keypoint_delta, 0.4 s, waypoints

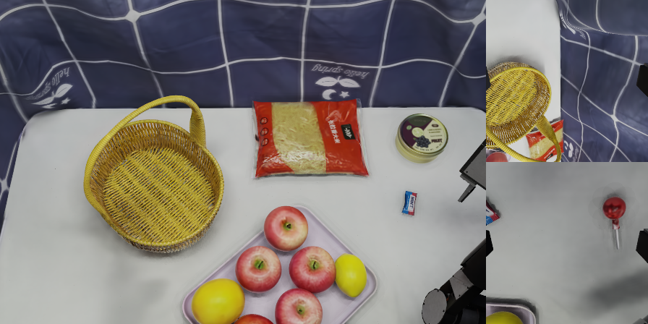R 403 749 318, 1 100 1, 72 0 -69, 82. L -403 478 375, 5 83 55, -3 -55 83, 82. Camera 883, 0 88 48, 100 0 0

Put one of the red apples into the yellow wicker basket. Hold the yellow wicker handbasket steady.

R460500500493500492507500508 L513526515481517486507499494
